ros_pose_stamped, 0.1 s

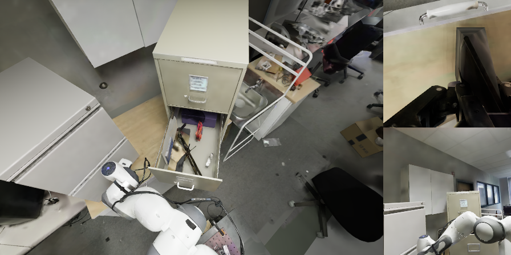R 709 198 99, 11 2 -99, 15 99 4, 23. Camera 284 -8 1178, 42 -28 -86, -55 -83 0
pose: {position: {x: 0.7094, y: 0.1980, z: 0.0987}, orientation: {x: 0.078, y: 0.995, z: 0.014, w: 0.052}}
gripper: {position: 0.0233}

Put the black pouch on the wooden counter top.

pose: {position: {x: 0.7235, y: 0.1996, z: 0.0857}, orientation: {x: 0.091, y: 0.994, z: 0.013, w: 0.061}}
gripper: {position: 0.0000}
